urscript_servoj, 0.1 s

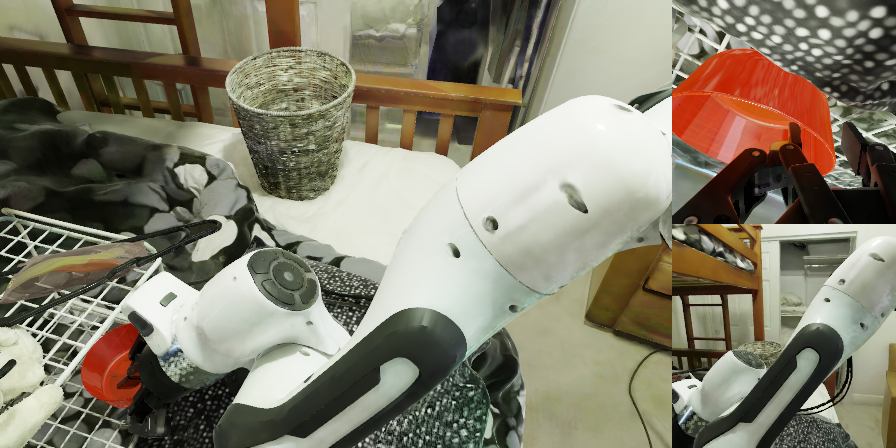R joints 46 35 8 -108 9 183 -39, 477 624 182, 35 54 -76, -93 27 -24, 36. Camera 76 535 798, 63 -34 -70, -47 -88 0
servoj([0.7997, 0.6039, 0.1437, -1.8856, 0.1621, 3.2022, -0.6749])
rq_move(150)

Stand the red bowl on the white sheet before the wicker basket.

servoj([0.8316, 0.6207, 0.1149, -1.8559, 0.1671, 3.1918, -0.6576])
rq_move(255)
